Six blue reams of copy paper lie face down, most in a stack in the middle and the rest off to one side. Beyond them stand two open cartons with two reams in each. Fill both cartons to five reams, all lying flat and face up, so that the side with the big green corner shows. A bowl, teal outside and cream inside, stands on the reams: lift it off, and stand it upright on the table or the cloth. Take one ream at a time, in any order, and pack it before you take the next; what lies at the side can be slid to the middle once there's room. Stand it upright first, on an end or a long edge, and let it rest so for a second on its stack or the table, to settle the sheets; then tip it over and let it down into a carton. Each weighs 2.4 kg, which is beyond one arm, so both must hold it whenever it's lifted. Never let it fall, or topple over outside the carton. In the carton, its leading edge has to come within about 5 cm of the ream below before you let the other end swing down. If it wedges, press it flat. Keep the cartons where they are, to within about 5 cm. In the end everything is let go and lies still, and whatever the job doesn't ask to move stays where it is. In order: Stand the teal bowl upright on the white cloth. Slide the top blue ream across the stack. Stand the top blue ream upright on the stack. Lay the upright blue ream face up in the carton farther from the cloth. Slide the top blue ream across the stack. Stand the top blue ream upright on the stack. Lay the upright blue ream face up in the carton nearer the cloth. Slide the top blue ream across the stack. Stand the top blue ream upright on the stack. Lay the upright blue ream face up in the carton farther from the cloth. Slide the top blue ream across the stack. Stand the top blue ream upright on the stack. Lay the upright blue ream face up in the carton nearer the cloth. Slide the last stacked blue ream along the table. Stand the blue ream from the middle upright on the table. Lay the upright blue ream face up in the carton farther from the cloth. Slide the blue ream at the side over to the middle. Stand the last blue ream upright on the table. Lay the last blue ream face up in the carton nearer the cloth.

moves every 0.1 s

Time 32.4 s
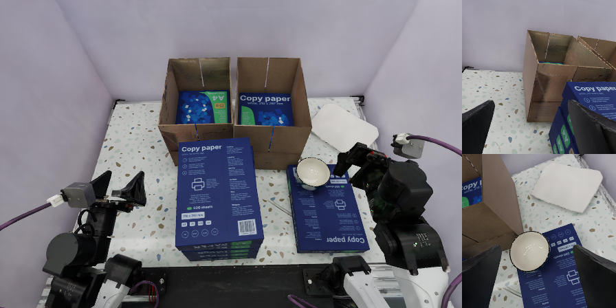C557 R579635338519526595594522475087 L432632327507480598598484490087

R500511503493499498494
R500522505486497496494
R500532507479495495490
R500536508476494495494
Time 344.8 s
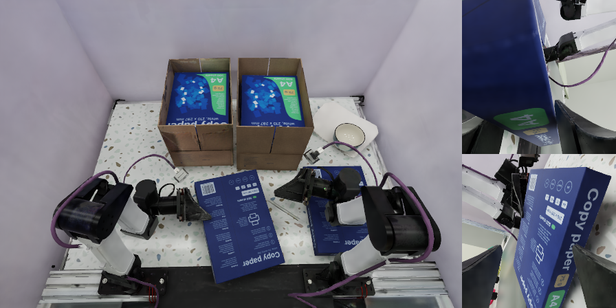C557 R531674332404501527514587547086 L482687318599508509511407465055

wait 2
L500498499
L500498499
L500498499
L500498499
L500498499
L501492500507503499490
L502486500512505499490
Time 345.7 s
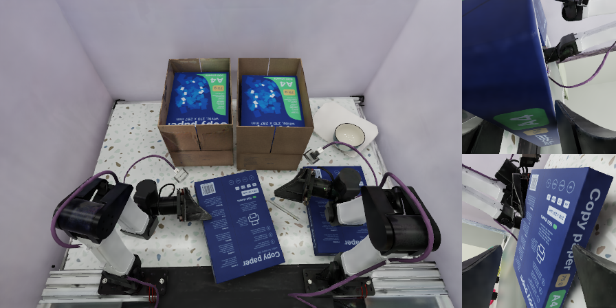C557 R531674332404501527514587547086 L482688318599509510512407466056

L503481501517507499490
L504475502522508498490
L505471504524510497490
L506469506524511497490
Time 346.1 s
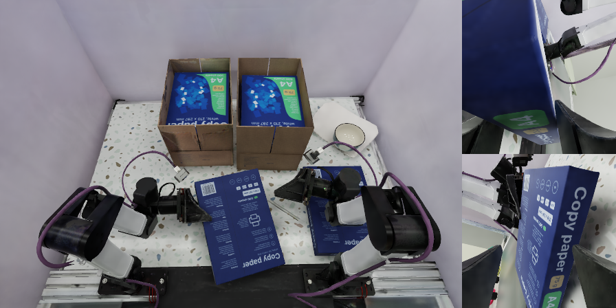C557 R531674332404501527514587547086 L482685317599510507512411456056

L506467507524511497490
L505466507524511496490
L503466507523510496490
L503466507522510495490
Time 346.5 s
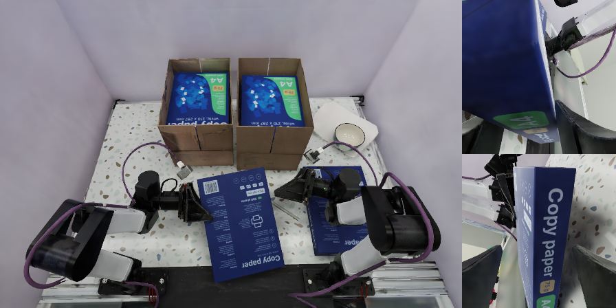C557 R531674332404501527514587547086 L484681317599510501509418443056

L502469508518508495490
L501471508515506495490
L501473508512505495490
L501473508512505495490
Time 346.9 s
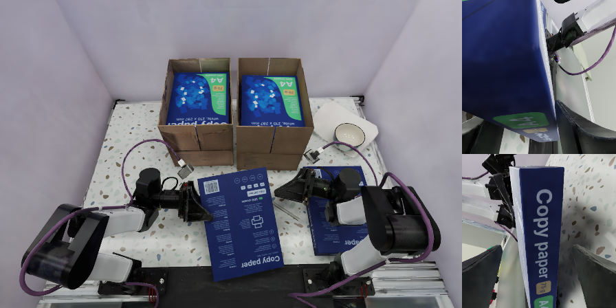C557 R531674332404501527514587547086 L484681317599511500509420440056

L501473508512505494490
L501473508512505494490
L501474507511505494490
L500476506509504494490
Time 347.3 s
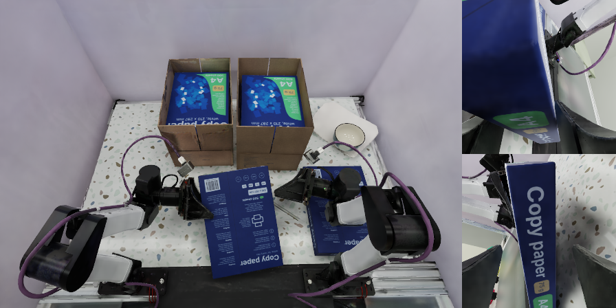C557 R531674332404501527514587547086 L484678319599510499507425434056

L499482503506503495490
L498489499502503497490
L499494496500503498490
L501494495500503498490
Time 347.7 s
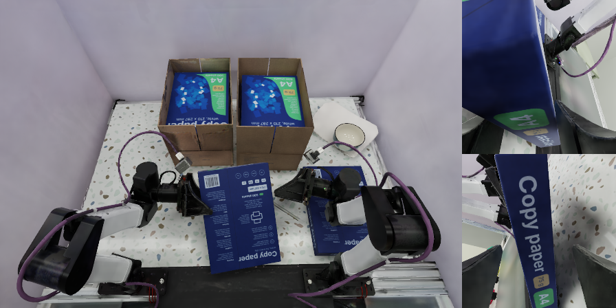C557 R531674332404501527514587547086 L484676321600509500506427432056

L501494495500503498490
L501495495500503498490
L501495495500503498490
L501495495501503498490
L501495496501503498490
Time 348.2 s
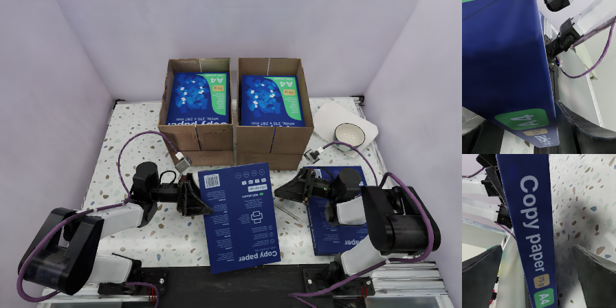C557 R531674332404501527514587547086 L484675321600509500506426433055

L501496496502503498490
L501496496503503498490
L500496496503503498490
L500497496504503498490
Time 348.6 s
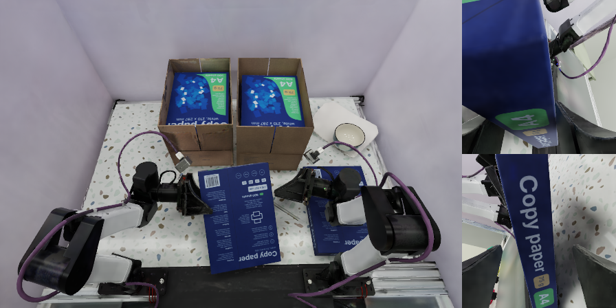C557 R531674332404501527514587547086 L484675320600508500506425434054

L500497496504503498490
L500497497503503498490
L500498497503502499490
L500499498502502499490
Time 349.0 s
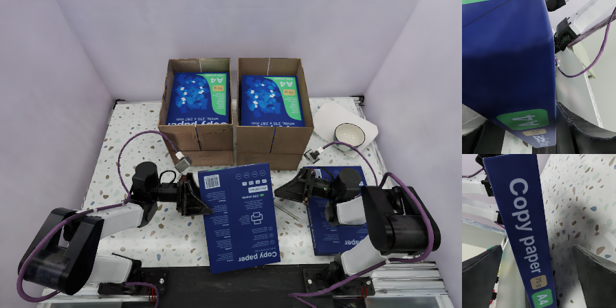C557 R531674332404501527514587547086 L484674320600507498504426433052

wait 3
R490500497501496500500
R480499495503491500500
R472498493505487500500
R467496493508485500500
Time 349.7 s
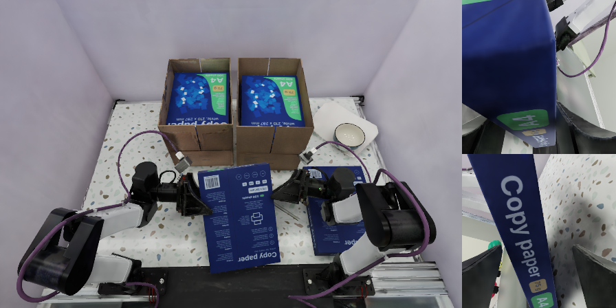C557 R526675330402500519510587548086 L484674320600507498503427432052

R468494494510487500500
R471494494510488501500
R480495497508492501474
R488497501507496501474
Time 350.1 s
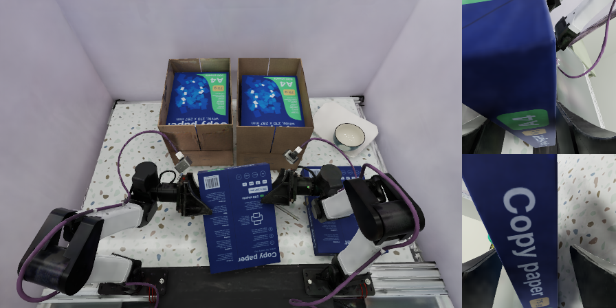C557 R519674328400499507503584553071 L484674320600507497503427432052

R494497503505499500460
R496497503504500500460
R496499503502500500460
R497500503501501500460
